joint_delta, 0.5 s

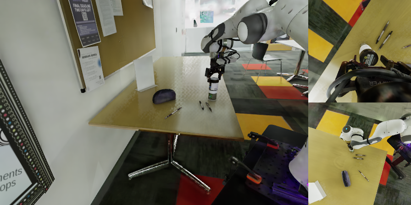R joints -32 61 -14 -58 14 119 -25, 596 -503 144, 0 0 -100, 36 93 0, 90. Camera 82 571 563, 66 -61 -45, -70 -71 -6

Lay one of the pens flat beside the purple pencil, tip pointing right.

R600339453212528618715496
